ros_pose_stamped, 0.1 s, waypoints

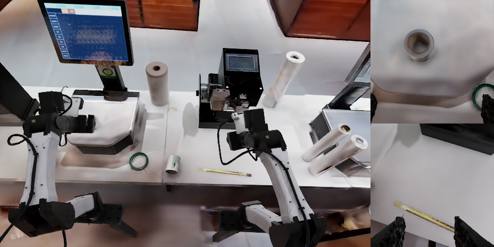R 269 -237 271, 49 20 -85, 32 -95 -4, 45. L 281 369 307, 57 5 -82, 5 -100 -2, 94. Camera -153 -41 1000, 55 0 -83, 5 -100 3
right_pose: {position: {x: 0.2687, y: -0.2368, z: 0.2706}, orientation: {x: -0.950, y: -0.153, z: -0.266, w: 0.062}}
right_gripper: {position: 0.0448}
left_pose: {position: {x: 0.2809, y: 0.3693, z: 0.3074}, orientation: {x: -0.955, y: -0.023, z: -0.297, w: 0.018}}
left_gripper: {position: 0.0940}

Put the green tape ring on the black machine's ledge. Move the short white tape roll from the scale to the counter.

right_pose: {position: {x: 0.2746, y: -0.2118, z: 0.2690}, orientation: {x: -0.934, y: -0.168, z: -0.305, w: 0.078}}
right_gripper: {position: 0.0449}
left_pose: {position: {x: 0.2879, y: 0.3705, z: 0.3120}, orientation: {x: -0.941, y: -0.029, z: -0.337, w: 0.016}}
